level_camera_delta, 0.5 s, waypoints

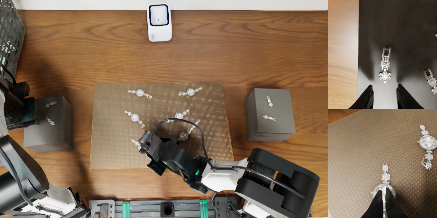R -32 864 196, -68 59 44, 54 -1 84, 3. L -368 781 251, 2 100 -2, 96 -1 27, 22. Camera 903, 3 93 36, 100 -3 0

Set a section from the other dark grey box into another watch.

R492511507499498500499 L498504509501500500501
